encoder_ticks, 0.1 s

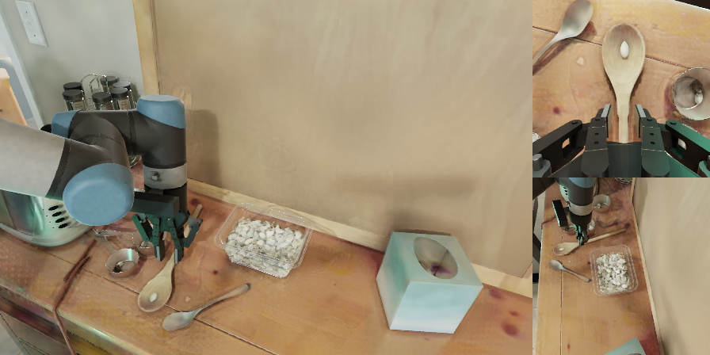R joints -219 -84 117 -116 -100 123, 403 -213 41, -19 -6 -98, -31 95 0, 27. Camera 77 -568 547, 74 35 -57, 45 -89 4
-448,1093,3375,725,911,3445,27

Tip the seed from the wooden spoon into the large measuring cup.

-449,1106,3390,697,911,3446,27
